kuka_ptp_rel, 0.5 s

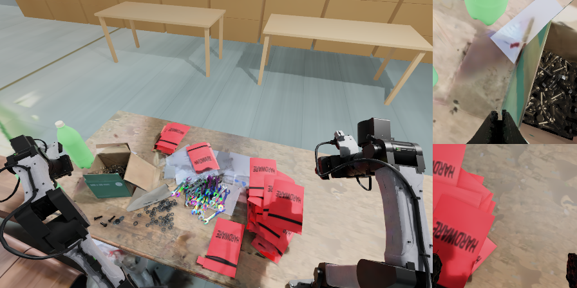R joints -13 76 99 -84 -7 -12, 274 -347 323, 50 2 -87, 1 -100 -1, 94. L joints 41 116 112 -55 18 13, 411 604 202, 56 8 -83, 35 -93 14, 7. Camera -123 46 867, 70 -3 -71, -5 -100 0

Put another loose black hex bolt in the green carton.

L: PTP_REL {A1 -8.77, A2 8.08, A3 10.87, A4 -3.60, A5 -8.07, A6 -20.28}
L: GRIP(0.0)
